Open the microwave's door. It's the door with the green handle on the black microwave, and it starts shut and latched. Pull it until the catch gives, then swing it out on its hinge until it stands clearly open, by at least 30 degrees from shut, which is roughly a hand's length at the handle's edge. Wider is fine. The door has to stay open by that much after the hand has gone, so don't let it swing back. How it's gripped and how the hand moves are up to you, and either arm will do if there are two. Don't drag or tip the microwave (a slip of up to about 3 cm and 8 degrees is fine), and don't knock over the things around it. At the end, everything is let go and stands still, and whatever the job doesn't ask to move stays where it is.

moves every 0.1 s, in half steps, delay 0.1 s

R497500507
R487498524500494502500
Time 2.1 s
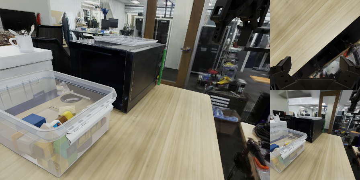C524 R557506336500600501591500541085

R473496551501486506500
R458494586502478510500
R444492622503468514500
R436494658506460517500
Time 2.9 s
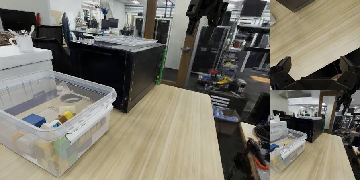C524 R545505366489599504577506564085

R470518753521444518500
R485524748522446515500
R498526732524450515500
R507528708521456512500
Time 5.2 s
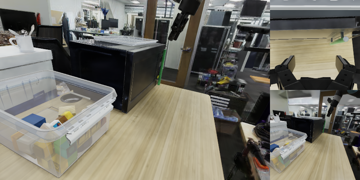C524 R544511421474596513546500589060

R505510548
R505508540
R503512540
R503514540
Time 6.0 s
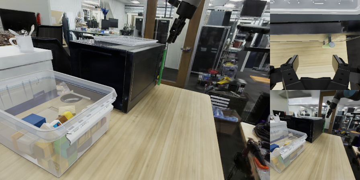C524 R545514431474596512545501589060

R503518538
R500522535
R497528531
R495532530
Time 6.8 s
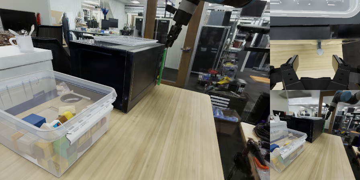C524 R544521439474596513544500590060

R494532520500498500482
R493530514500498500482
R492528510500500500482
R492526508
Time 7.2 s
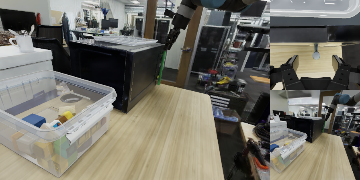C524 R544525441473596512543501590047

R493524506500500500495
R493524504
R492524502
R494522499
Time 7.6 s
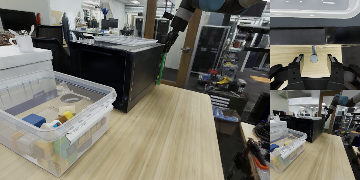C524 R543527442473595513543500590042

R494520499
R493520497
R493518497
R493518497
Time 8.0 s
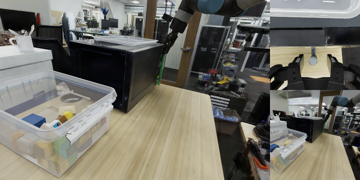C524 R543529443473595513543500590042

R495516497
R495516497
R495514497
R495514497
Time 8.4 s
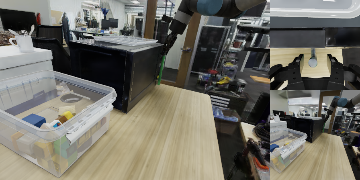C524 R542530443473595513543500590042

R495514497
R495514497
R495514497
R495514497
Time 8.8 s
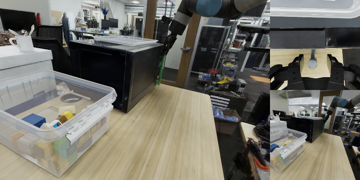C524 R542531443473595513543500590042

R495514497
R495514497
R497512497
R497510495500500500460
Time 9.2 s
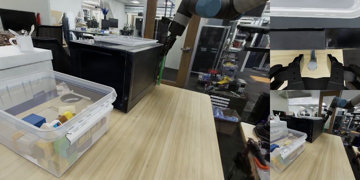C524 R542532443473595513543500590042

R497510495500500500460
R497508495500500500460
R497506495
R499504496500500498471
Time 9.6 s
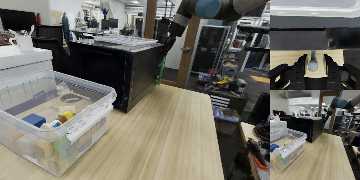C524 R541533443473595513543500590014

R499500496500500498485
R501496494500500498486
R501496494500500498486
R501496494
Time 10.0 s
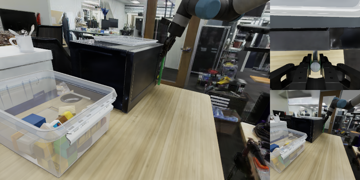C524 R541533443473595513543500590014

R501496494
R501496494
R501496494
R501496494
R501496494
R501496494
R501496494
R501496494
R501496494
R501496494
R501496494
R511496487500504500490
R520496481500508500490
R524496480500508500490
R531496476500512500490
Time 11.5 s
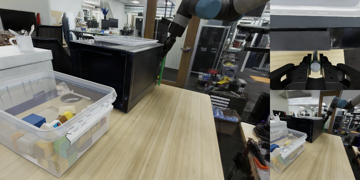C524 R542533441473595514545500589014

R537496473500514500490
R540496470500516500490
R542496470498518500490
R544496467498518500490
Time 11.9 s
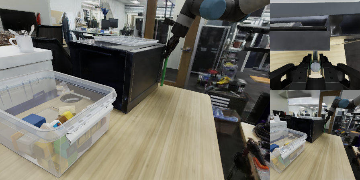C524 R546533438474595515550500587014

R542496468498518500490
R542496468500518500490
R540496468500518500490
R531496476500514500490
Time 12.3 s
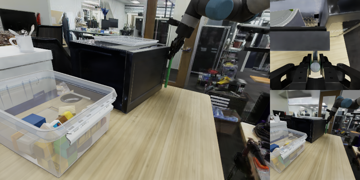C524 R551533435475596517556500583014

R531496474500514500490
R531496472500514500490
R532496470500514500490
R535496465500516500490
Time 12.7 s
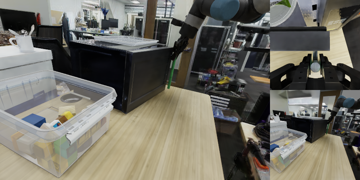C524 R555533431476596518561500579014

R535496465500516500490
R537496463500518500490
R537496463500518500490
R537496463500518500490
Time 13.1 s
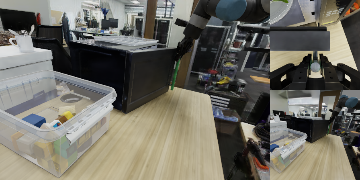C524 R559533427478596519566500575014

R528496471500514500490
R526496471500514500490
R526496469500514500490
R527496465500516500490
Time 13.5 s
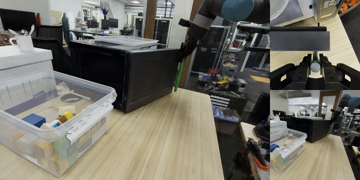C524 R562533424479596521571500571014

R528496463500516500490
R530496460500518500490
R529494458500518500490
R529494458500518500490
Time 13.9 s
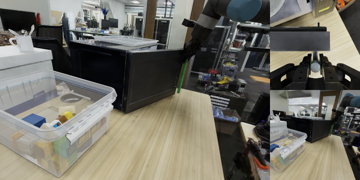C524 R565533419481596522575500566014

R529494458500518500490
R521494468502514501490
R521494468502514501490
R519494467502514501490
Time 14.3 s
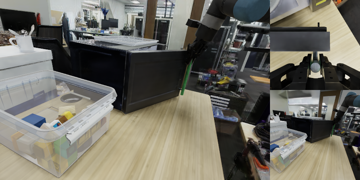C524 R568533414482596523580500560014

R520494463500516500490
R522494460500516500490
R523494458500518500490
R523494456500518500490
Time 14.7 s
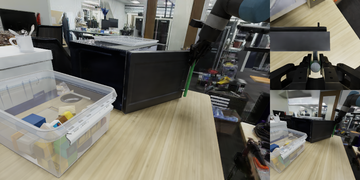C524 R571533410484596524583500555014

R523494456500518502490
R521494456502516501490
R517494465502514501490
R515494468502512501490
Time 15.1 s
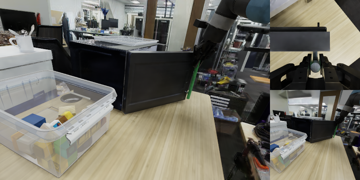C524 R573533405486596525587500549014

R512494471502512500490
R512494471500512500490
R510494471500512500490
R510494471500510500490
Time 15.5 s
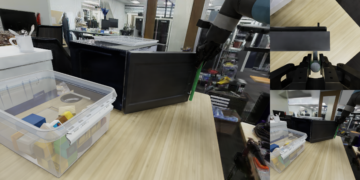C524 R575533401487596526590500545014

R508494473500510500490
R509494475502508500490
R507494478502508500490
R506494480502508501490
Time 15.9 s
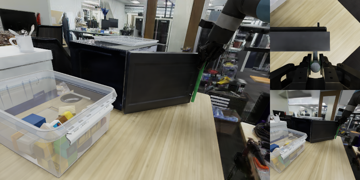C524 R576533398488596526591500541014

R506494480502506501490
R504494483500506502490
R503494485
R503494487500506500490
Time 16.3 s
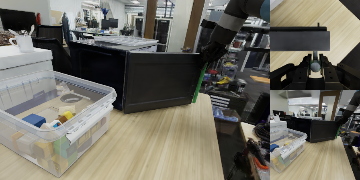C524 R577533396489596527592500538014

R504494489
R502494489
R502494491
R502494491502504500490
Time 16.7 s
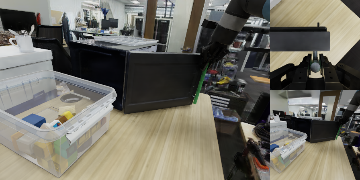C524 R577533394489596527593500537014

R502494491
R502494491
R502494491
R503494493500502502490
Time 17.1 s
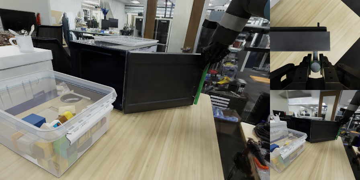C524 R577533393490596527594500535014

R503494493
R503494493500504502490
R503494493
R503494493
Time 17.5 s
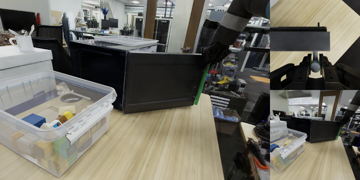C524 R578533392490596527594500535014

R501494496
R501494496
R501494498
R500494500
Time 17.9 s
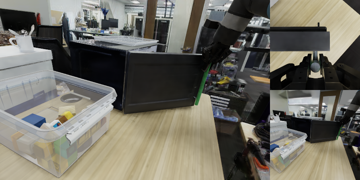C524 R578533392490596527594500534014

R500494500
R500494500
R500494500
R500494500
R500494500502500500514
R500494502502500500512
R500494502502500500512
R500494502502500500512
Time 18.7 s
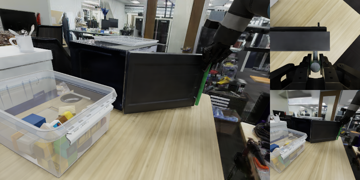C524 R578533391490596527594500534018

R500496502502500500507
hold
hold
hold
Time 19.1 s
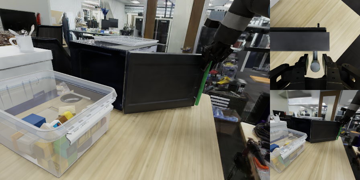C524 R578532392490595528594500534026

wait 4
R501484496493500497540
R503466493487500497540
R503432487475500491540
R506402482464500488540
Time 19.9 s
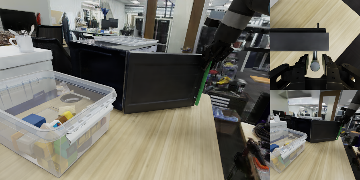C524 R578530391491596525594500534039

R506396480464500488540
R508400480464500488531
R505426485475500491519
R504452489484500493519
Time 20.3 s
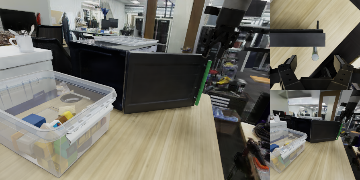C524 R579518389496599511594500534076

R503474493491500496509
R501486496
R500494498
hold
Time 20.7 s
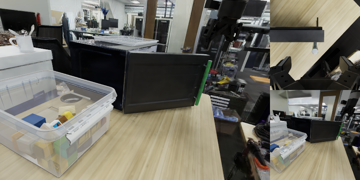C524 R579515388498600507594500534085

hold
hold
hold
hold
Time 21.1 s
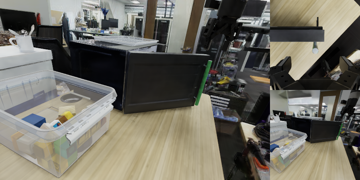C524 R579515388498600507594500534085

hold
hold
hold
hold
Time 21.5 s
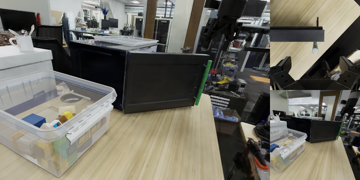C524 R579515388498600507594500534085

hold
hold
hold
hold
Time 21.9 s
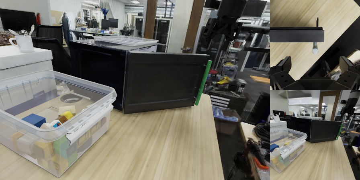C524 R579515389498600507594500534085

hold
hold
hold
hold
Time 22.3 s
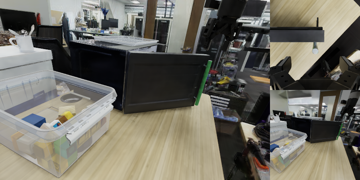C524 R579515388498600507594500534085

done
